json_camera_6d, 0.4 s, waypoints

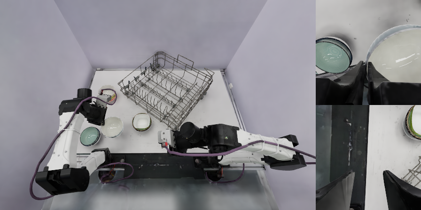R 48 186 598, -74 32 59, -4 -90 44, 44. L -300 96 720, 13 23 97, 96 23 -18, 4. Camera 853, 0 -51 -86
{"right": {"position": [0.048, 0.186, 0.598], "rotation": [-0.668, -0.300, -0.681, -0.043, -0.898, 0.438], "gripper": 0.044}, "left": {"position": [-0.300, 0.096, 0.720], "rotation": [0.263, -0.947, 0.187, 0.956, 0.231, -0.179], "gripper": 0.004}}

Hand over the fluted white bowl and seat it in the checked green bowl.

{"right": {"position": [0.055, 0.198, 0.611], "rotation": [-0.712, -0.279, -0.644, -0.065, -0.887, 0.456], "gripper": 0.045}, "left": {"position": [-0.366, 0.108, 0.718], "rotation": [0.073, -0.977, 0.199, 0.995, 0.056, -0.088], "gripper": 0.000}}
